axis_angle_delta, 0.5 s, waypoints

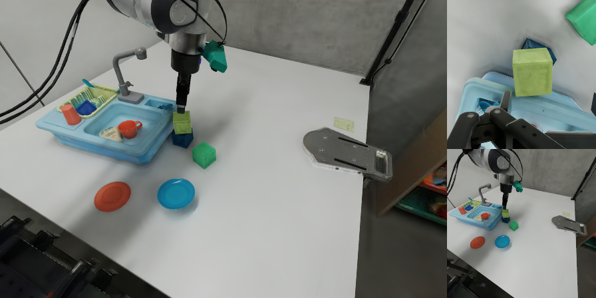R 664 -17 162, -11 15 -98, -88 -48 3, 87. Camera 213 -362 559, 62 28 -73, 43 -90 2

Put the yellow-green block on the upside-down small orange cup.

position: 1.3 -0.1 -2.0; rotation: 0.09 -0.33 0.94 5.0
